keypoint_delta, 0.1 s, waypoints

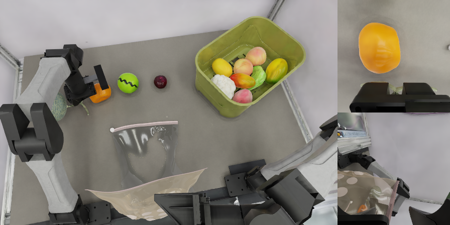R -6 476 9, -98 19 -2, -19 -98 -2, 73. L -357 765 351, -4 100 -5, 39 -3 -92, 2. Camera 826, 1 92 38, 100 -1 0

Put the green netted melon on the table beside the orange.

R500501499500503502500494503 L481498515493500508498499500
